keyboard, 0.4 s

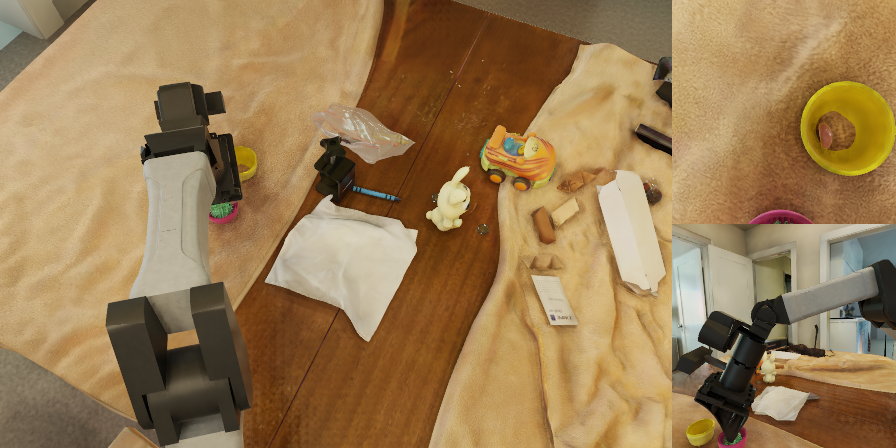R -189 698 413, -9 87 48, 98 0 20, 39. Camera 752, 0 88 47, 100 0 0

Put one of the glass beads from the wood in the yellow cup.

> r2 w1 z2
